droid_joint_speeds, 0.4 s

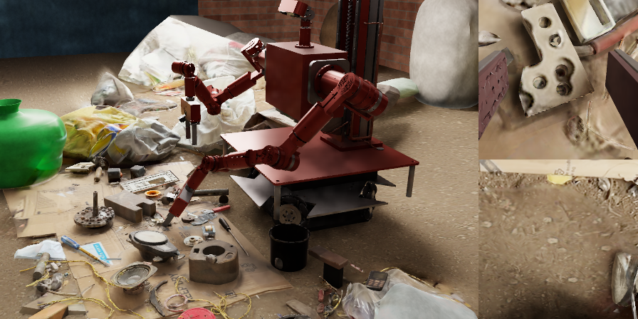R joints 139 -58 -101 -102 51 140 26, 316 -405 212, 1 3 -100, 0 -100 -3, 94. L joints -122 -113 164 -36 -6 39 -47, 508 -59 21, 42 -38 -83, -52 -85 13, 51. Camera 866 1674 898, -33 -88 -34, -94 35 0

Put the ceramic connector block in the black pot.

[0.00, 0.00, 0.00, 0.00, 0.00, 0.00, 0.00, 0.00, 0.00, -0.01, 0.00, -0.02, 0.00, 0.03, -0.01, 0.46]
